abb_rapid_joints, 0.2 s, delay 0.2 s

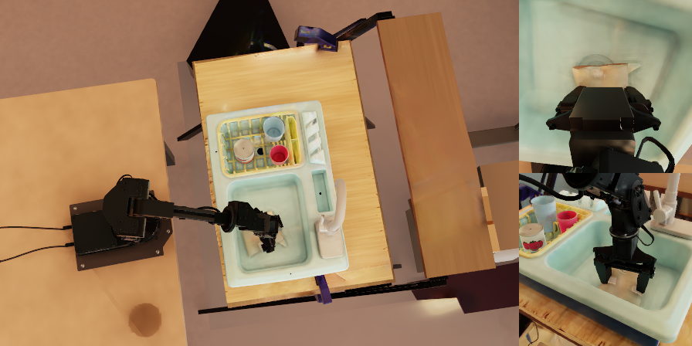R joints -15 2 28 -1 57 -24, 275 -80 47, 1 -1 -100, 16 -99 1, 50. Camera 249 -209 1381, 3 19 -98, 98 -19 -1
MoveAbsJ [-15.0,2.3,27.8,-0.8,56.6,-24.4], vmax, fine, tool0;
g_MoveTo 50.0;

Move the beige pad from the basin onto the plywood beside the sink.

MoveAbsJ [-14.9,2.8,28.1,-0.8,56.7,-24.1], vmax, fine, tool0;
g_MoveTo 33.2;
